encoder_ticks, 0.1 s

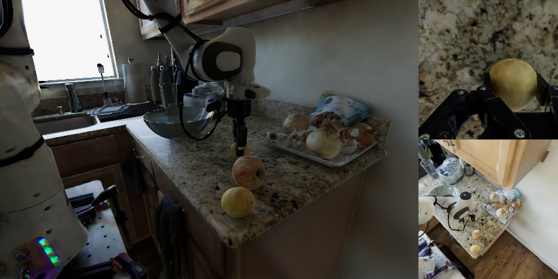R joints -7 9 3 -134 0 144 30, 517 -37 31, 0 0 -100, 56 83 0, 52. Camera 104 -481 305, 52 77 -37, 82 -57 -4
1965,2156,2085,526,2048,3689,2388,52

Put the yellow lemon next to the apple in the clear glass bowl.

1972,2119,2090,529,2052,3650,2394,11
